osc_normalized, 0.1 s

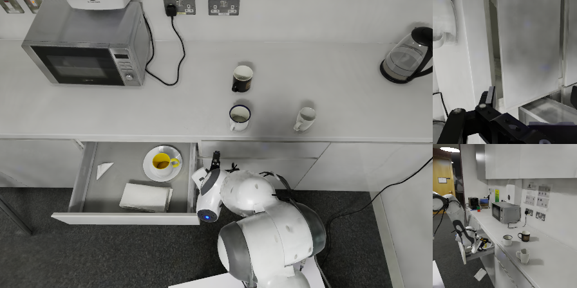R 604 7 -38, 79 -27 -55, -52 18 -84, 87. Camera 134 113 1073, 44 -10 -89, -21 -98 0

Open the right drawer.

[0.015, 0.007, -0.011, -0.007, -0.008, 0.016, -1.00]
